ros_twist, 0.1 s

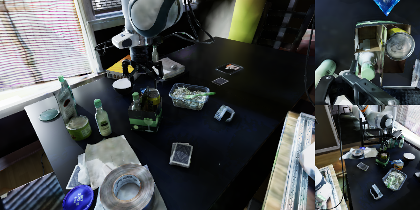R 599 72 184, -1 1 -100, -91 -42 0, 88. Camera 191 500 525, 51 -63 -59, -79 -61 -3

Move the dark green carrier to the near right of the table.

twist: {linear: {x: 0.001, y: 0.001, z: -0.022}, angular: {x: 0.00, y: 0.00, z: 0.00}}
gripper: {position: 0.088}
